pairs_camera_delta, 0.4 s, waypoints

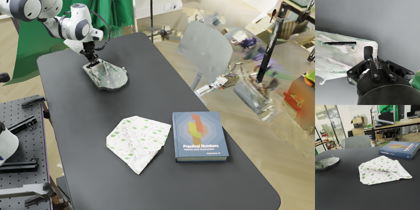R -371 -235 1462, 0 68 74, -69 -53 49, 16. Camera 909, 0 -69 -72

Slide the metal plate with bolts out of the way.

position x=-64 y=-65 z=+54 rotation rx=-0.3 ry=+0.2 rz=+2.3 grip=-15
